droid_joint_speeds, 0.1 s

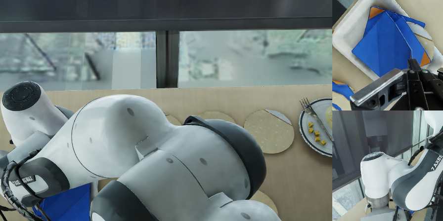R joints 33 50 9 -94 -10 145 88, 508 448 97, -1 4 -100, 66 75 2, 2. Camera -10 190 1211, 53 0 -85, -1 -100 0

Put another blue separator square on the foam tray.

[0.02, 0.11, 0.00, 0.15, 0.00, -0.04, 0.00, 1.00]
